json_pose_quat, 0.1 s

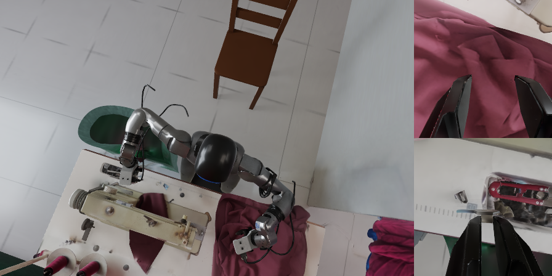R 147 -329 36, 34 8 -94, 18 -98 -2, 10. L 269 193 113, 29 -43 -86, -82 -57 1, 40. Camera 146 16 1201, -22 -7 -97, -30 95 0
{"right": {"position": [0.147, -0.329, 0.036], "rotation": [0.027, -0.980, -0.089, -0.176], "gripper": 0.010}, "left": {"position": [0.269, 0.193, 0.113], "rotation": [0.128, 0.854, -0.446, 0.236], "gripper": 0.040}}

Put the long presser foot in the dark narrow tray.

{"right": {"position": [0.150, -0.403, 0.035], "rotation": [0.011, -0.981, -0.056, -0.184], "gripper": 0.000}, "left": {"rotation": [0.129, 0.854, -0.445, 0.237]}}
